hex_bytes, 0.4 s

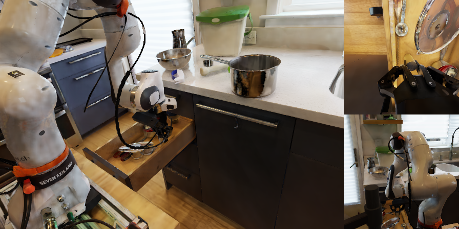R -127 613 813, 0 100 0, -75 0 66, 33. Camera 366, -7 51 86, 99 14 0

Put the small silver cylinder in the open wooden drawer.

8197FC7868028098025DE
